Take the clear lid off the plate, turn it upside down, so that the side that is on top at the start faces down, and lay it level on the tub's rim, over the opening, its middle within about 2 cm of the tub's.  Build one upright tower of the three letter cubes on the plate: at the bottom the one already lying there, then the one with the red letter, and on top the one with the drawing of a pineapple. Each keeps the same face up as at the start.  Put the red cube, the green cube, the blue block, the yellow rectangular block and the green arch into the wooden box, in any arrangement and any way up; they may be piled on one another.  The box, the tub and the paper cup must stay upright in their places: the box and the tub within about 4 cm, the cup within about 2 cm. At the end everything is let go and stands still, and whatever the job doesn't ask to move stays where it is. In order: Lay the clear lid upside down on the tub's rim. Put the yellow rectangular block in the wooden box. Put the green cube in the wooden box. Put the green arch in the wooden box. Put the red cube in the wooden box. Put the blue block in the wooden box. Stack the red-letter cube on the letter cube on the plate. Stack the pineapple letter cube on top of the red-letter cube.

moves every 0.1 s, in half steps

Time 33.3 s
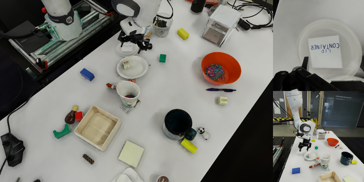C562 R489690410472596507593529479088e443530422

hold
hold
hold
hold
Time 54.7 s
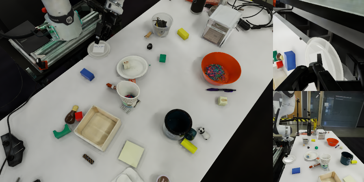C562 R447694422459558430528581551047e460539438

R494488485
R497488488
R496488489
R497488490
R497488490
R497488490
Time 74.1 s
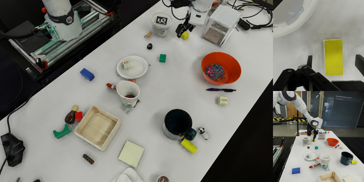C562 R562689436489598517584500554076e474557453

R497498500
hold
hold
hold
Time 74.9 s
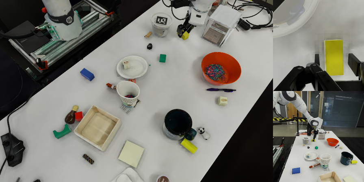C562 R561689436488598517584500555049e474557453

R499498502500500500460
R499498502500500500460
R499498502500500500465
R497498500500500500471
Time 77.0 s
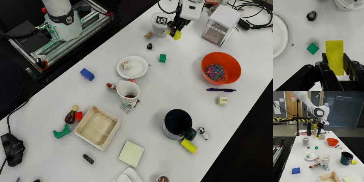C562 R538653400487598514581502558030e450532438

R367448359505486494490
R370444361503486492490
R375444362505486491490
R377444362505486491490
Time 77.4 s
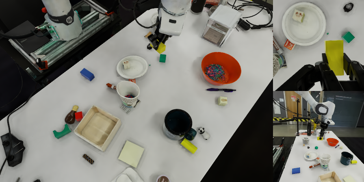C562 R518645375488598513579501562030e439527430

R379446360503484492490
R381456357503484492490
R384464357504482495490
R387492356502480497490
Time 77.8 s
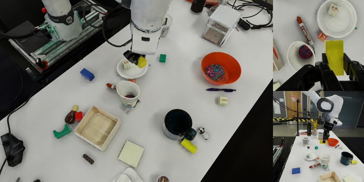C562 R498639353489598514575499566030e431525424

R392514353501476498490
R395546350502472501490
R398574345499470504490
R404594342499468504490
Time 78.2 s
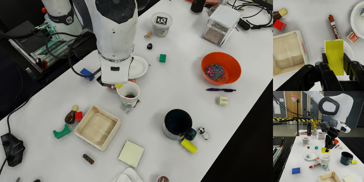C562 R478643333487598514567498574030e433527418

R411606335499468504490
R420606340498468503490
R428604343498470503490
R448588367496474502490
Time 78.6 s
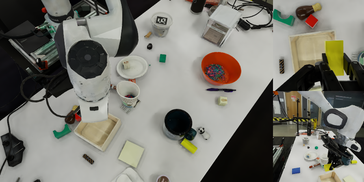C562 R461656313482597514557499582030e444536407

R466572386496478499490
R490550416495484496490
R507532437495488496490
R518526455495490493490
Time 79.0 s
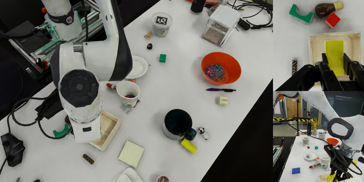C562 R455663304479597513552500585030e448542400

R522528466495492493490
R522550472495494493490
R520570472495496493490
R517592472495496493490
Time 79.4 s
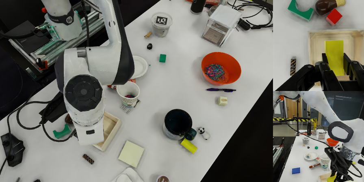C562 R456668304479597513551500586030e449545398

R514608473495496493490
R511602473495496493490
R511590473495496493490
R512568472495496493490
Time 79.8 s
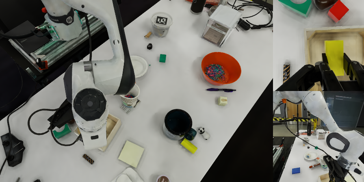C562 R456681304479597513551499586030e452551394

R514550470495496493490
R515532471493496492490
R515524471493496492490
R514518473493496492490
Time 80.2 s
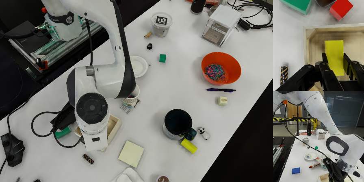C562 R456684304479597513551500586030e453553392

R514516473493496492490
R514514473493496492514
R514514476495496493511
R514514476495496493511
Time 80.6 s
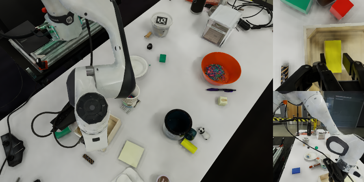C562 R456684303479597513551500586038e453553392

R514516476495496493505
R509514479497496495500
R504512485
R502508491
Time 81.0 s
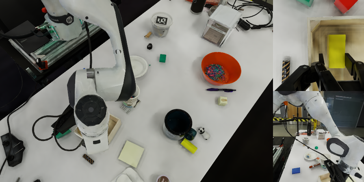C562 R457686301482598511550500587041e454555391

R502502497
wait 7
R499482502
R499464502
R499420502
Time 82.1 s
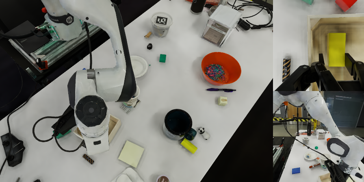C562 R458685300482598510549500587041e454554392

R499378504
R512358533503486500506
R527356565503474500507
R552368608505454497512
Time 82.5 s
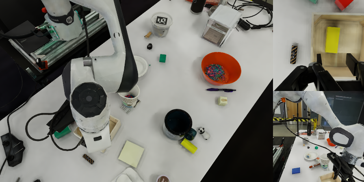C562 R462670299483598507542501591049e450547397

R569384644508438496508
R578392669510428497513
R580396679509422495508
R579396680511420493513
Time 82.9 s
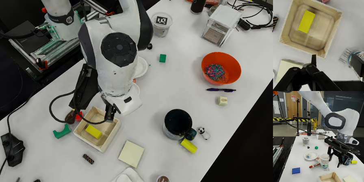C562 R478656317484599503508498600064e443535410

R575398679509418492507
R568412674509418492510
R567426670508418493500
R563462665507420495505
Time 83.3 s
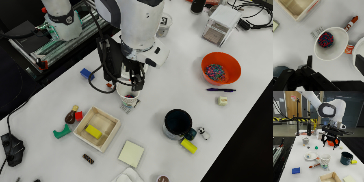C562 R495645340489599500467496594076e433527420

R562494659507420495500
R563534652504420495500
R565562643502420494500
R567582640502420494500
